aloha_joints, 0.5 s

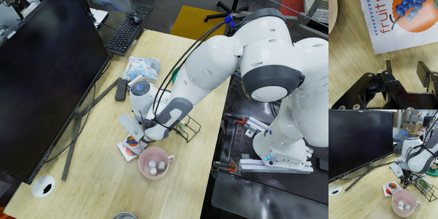R joints 24 30 -13 -126 15 155 118, 536 83 24, -1 -2 -100, 86 -51 0, 44. Camera 319 494 972, 17 -49 -85, -95 -32 0
[0.420, 0.525, -0.233, -2.201, 0.255, 2.700, 2.061, 0.50]

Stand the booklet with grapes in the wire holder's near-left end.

[0.404, 0.540, -0.211, -2.199, 0.277, 2.716, 2.040, 0.50]
